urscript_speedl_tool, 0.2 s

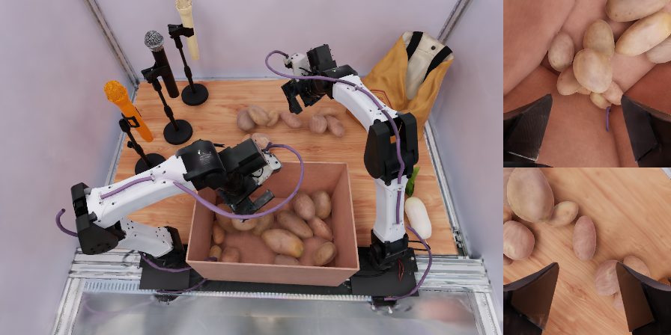R 121 804 684, -41 76 50, 76 -1 65, 78. L -70 741 306, 28 94 19, 56 0 -83, 91. Camera 947, -5 88 48, 100 5 0

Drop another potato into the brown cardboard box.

speedl(in_tool([-0.077, 0.008, 0.184, 0.00, -0.04, 0.03]), a=5) # right
rq_move(40) # right
speedl(in_tool([0.000, 0.000, 0.000, -0.01, 0.00, -0.01]), a=5) # left
rq_move(1) # left
